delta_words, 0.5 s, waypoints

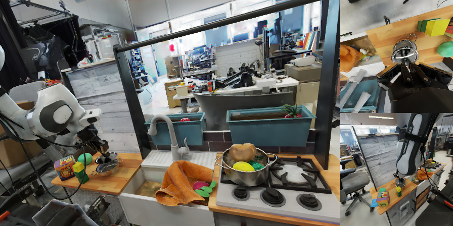R -357 339 632, 16 96 25, -84 -1 55, 15. Camera 537, -6 31 95, 98 20 0

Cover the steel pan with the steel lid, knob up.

R left 3 down 1 away 5 tipaway 1 tipright 1 close 15
